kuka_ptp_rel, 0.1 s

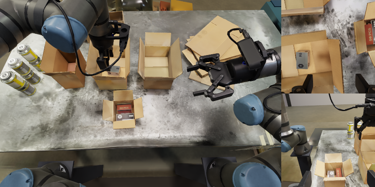R joints -72 -69 -136 -32 154 -55, 301 -173 348, -5 94 -34, 100 5 0, 87. L joints -107 -93 -96 -80 92 79, 447 112 261, 0 1 -100, -99 11 0, 70. Camera 72 -7 749, 43 -2 -90, -2 -100 1

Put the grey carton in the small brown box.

R: GRIP(87.6)
L: PTP_REL {A1 0.57, A2 -1.16, A3 -0.20, A4 1.34, A5 -0.43, A6 0.63}
L: GRIP(69.7)
